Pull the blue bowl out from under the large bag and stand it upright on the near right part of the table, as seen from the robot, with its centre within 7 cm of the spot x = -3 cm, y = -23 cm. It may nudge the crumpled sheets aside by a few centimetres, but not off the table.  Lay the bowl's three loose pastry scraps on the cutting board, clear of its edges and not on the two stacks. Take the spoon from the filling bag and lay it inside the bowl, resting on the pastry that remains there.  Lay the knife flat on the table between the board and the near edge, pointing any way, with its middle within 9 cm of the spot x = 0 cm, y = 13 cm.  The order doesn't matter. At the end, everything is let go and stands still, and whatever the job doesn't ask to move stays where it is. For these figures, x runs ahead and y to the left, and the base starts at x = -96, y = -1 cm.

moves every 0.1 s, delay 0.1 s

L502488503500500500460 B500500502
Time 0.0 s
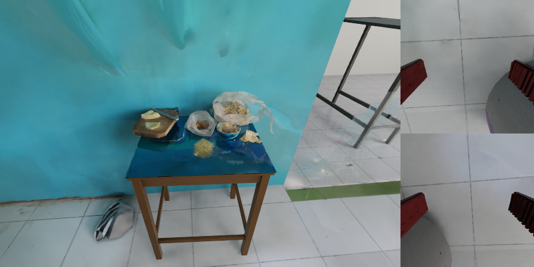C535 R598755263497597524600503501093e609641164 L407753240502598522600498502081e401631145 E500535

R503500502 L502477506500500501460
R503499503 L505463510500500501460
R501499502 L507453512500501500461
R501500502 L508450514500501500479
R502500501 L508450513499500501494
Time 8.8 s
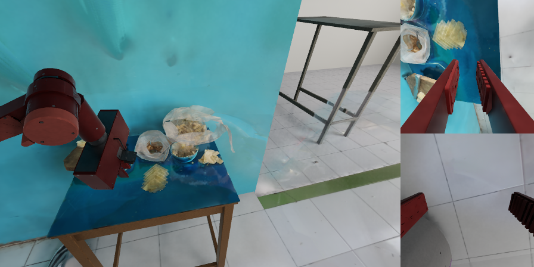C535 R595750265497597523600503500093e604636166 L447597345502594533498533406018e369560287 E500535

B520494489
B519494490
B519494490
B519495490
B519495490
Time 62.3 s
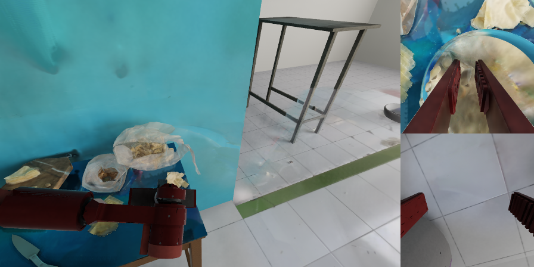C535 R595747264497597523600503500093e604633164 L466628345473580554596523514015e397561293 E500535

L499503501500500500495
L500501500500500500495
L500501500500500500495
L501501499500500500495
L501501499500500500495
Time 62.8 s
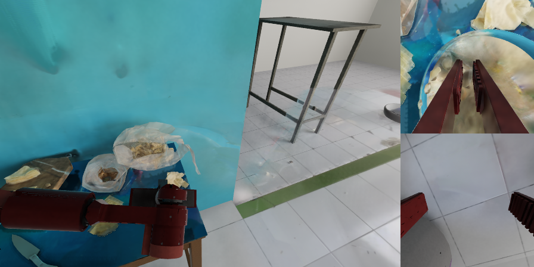C535 R595747264497597523600503500093e604633164 L466628346473580554596523515010e397561293 E500535

L500501500500500500495
L500501500500500500495
L500501499500500500507
hold
L500495499
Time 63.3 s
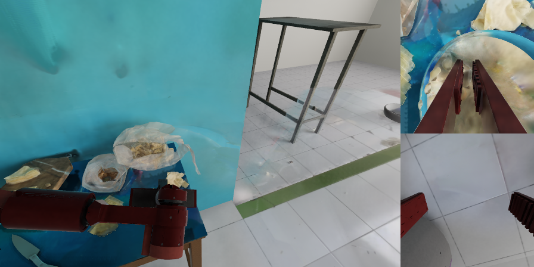C535 R595747264497597523600503500093e604633164 L466628346473579555596523515009e397561293 E500535

L500489500
L500483500
L500480500
L494467492496494495500
L487454484493488491500
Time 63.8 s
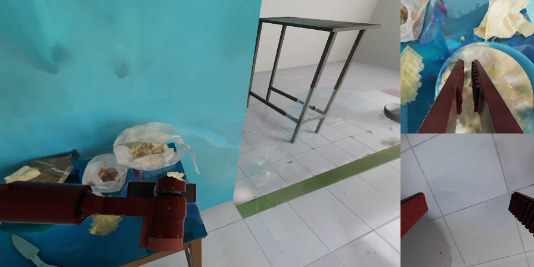C535 R595747264497597523600503500093e604633164 L465619343473582550596521517007e395557293 E500535

L480455478492486491500
L475460473492486491500
L485478484496492494500
L496495497
L500500500500500500507
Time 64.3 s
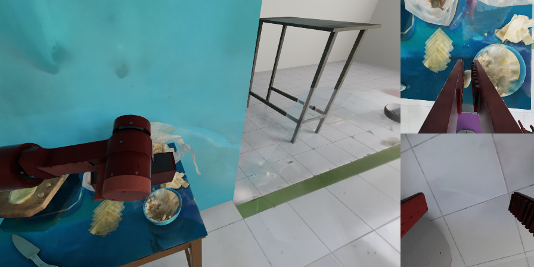C535 R595747264497597523600503500093e604633164 L457602335475589538593512534007e388552293 E500535

hold
hold
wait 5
L498501503499499500500e499501500
L490501512498497499500e496501499
L478501523496494498500e490502498
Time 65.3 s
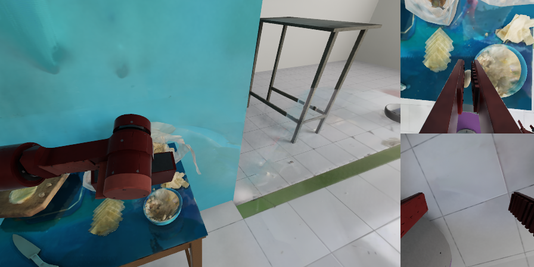C535 R595747264497597523600503500093e604633164 L456603337475590536593512534007e386552292 E500535

L467502532494492497500e486503497
L456503538493490496500e483503496
L445504541492488495500e480503494
L435506541492487494500e479504493
L427509538492486492507e477505492
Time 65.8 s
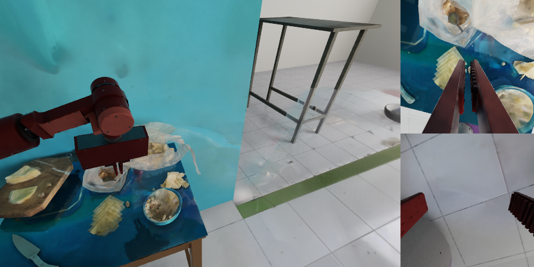C535 R595747264497597523600503500093e604633164 L430604358477596519586510550005e379553290 E500535

L420511533492485491500e476504491
L500500500500500500507
L500500500500500500500
L481503509498498497507
L487501504499497499500
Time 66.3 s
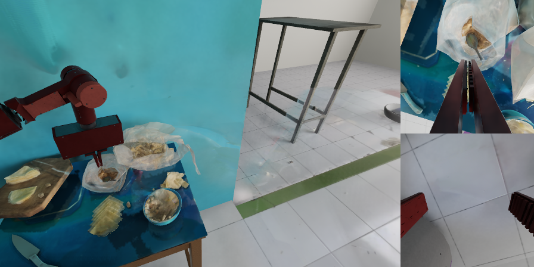C535 R595747264497597523600503500093e604633164 L411606366482598511580508559000e373555288 E500535

L501501499500500500507
hold
hold
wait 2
L504500496499501499522
L508500492499501498522
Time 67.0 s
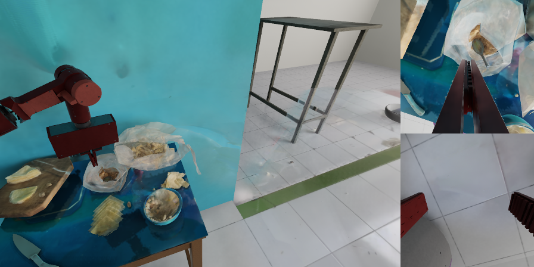C535 R595747264497597523600503500093e604633164 L413606365483598511581508558015e372555288 E500535

L510500490499501499506
L510501490499501499500
L510501490499502498500
L509500490
L509501490499501498500
